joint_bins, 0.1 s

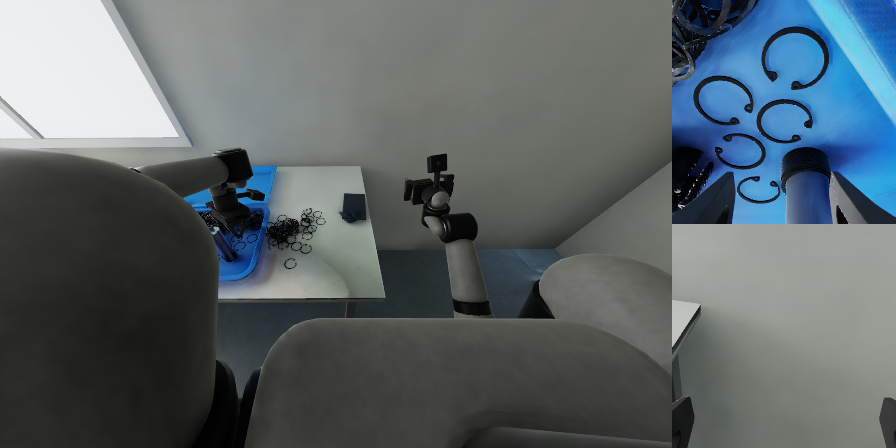R joints 13 12 0 -141 -2 41 -2, 592 -210 149, 99 -1 -11, 1 -99 16, 89. L joints -53 63 -53 -106 -5 86 -76, 443 366 66, -14 12 -98, -57 -82 -2, 45. Torso joints 478. Base. Camera 64 59 478, 71 1 -71, 0 -100 -1

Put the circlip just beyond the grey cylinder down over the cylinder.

128 128 128 128 128 128 128 252 133 128 131 128 128 129 131 130 128 128 128 128
